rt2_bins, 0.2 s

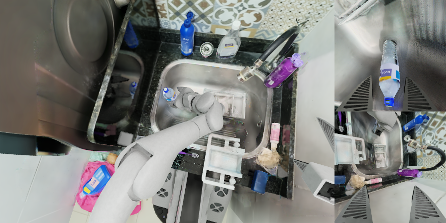R 462 -239 532, 57 3 -82, 82 -6 57, 119. L 647 195 177, 32 53 -78, -91 41 -10, 83. Camera 354 65 1027, 23 16 -96, 22 -97 -11

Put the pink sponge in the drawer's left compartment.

0 128 128 128 128 128 128 2 126 125 134 128 128 128 80
